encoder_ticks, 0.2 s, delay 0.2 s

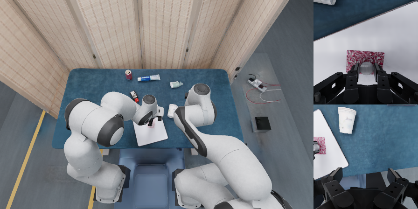R joints 17 -36 -9 -158 -6 123 -26, 337 -204 257, 0 0 -100, -11 -99 0, 85. L joints -14 14 -15 -147 7 160 11, 379 22 42, -2 -1 -100, -100 3 2, 28. Camera -42 -28 1174, 44 1 -90, 6 -100 2
2240,1642,1942,246,1974,3446,1757,85,1891,2209,1874,372,2129,3873,2176,28

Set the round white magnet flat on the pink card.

2240,1642,1942,246,1974,3446,1757,85,1854,2239,1911,386,2177,3890,2123,0
